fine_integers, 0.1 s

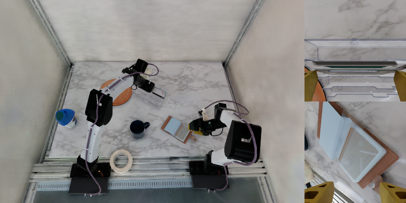R 198 -239 55, 6 65 -75, -7 -75 -66, 49. L 487 29 95, 40 -26 -88, -54 -84 0, 85. Camera -160 16 970, 51 -3 -86, -2 -100 2
19756,-23909,5488,-24216,1176,-450,4941,48708,2906,9479,27964,-8229,7119,8487

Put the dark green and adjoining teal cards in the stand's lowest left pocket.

19744,-23891,5501,-24202,1181,-438,5030,48788,2838,10342,27855,-8200,7354,8194
